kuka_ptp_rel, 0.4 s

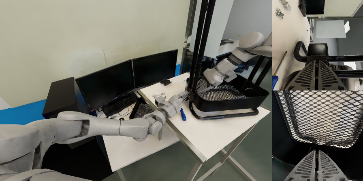R joints 59 -37 -140 -57 -121 -21 -62, 651 -172 107, 9 51 -86, -95 -21 -22, 8. L joints 2 38 92 -108 -150 -37 -17, 640 -128 103, 79 -61 -3, 3 -2 100, 8. Base. Head 13 36. Camera 47 35 547, 79 22 -58, 20 -98 -9

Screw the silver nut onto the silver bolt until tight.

R: PTP_REL {A1 1.77, A2 -0.63, A3 -3.98, A4 -2.47, A5 1.40, A6 -1.83, A7 3.34}
R: GRIP(22.9)
L: PTP_REL {A1 -0.06, A2 0.09, A3 -0.10, A4 -0.24, A5 -0.07, A6 -0.23, A7 0.17}
L: GRIP(7.7)
